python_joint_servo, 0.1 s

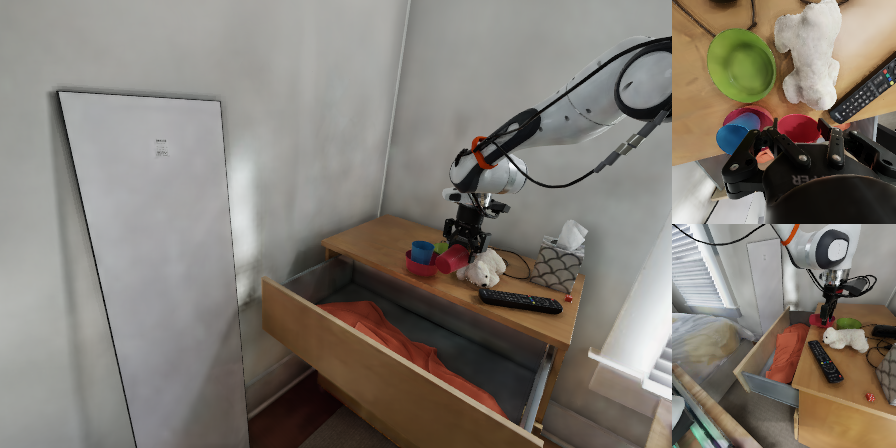R joints -20 36 -6 -97 8 133 -115, 613 -282 87, 0 2 -100, -100 10 0, 72. Camera 172 595 507, 71 -60 -36, -62 -78 7
arm.servo_j([-0.342, 0.635, -0.108, -1.688, 0.136, 2.324, -2.008])
arm.gripper.move(0.072)

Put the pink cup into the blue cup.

arm.servo_j([-0.058, 0.523, -0.293, -1.761, -0.258, 2.370, -1.649])
arm.gripper.move(0.032)
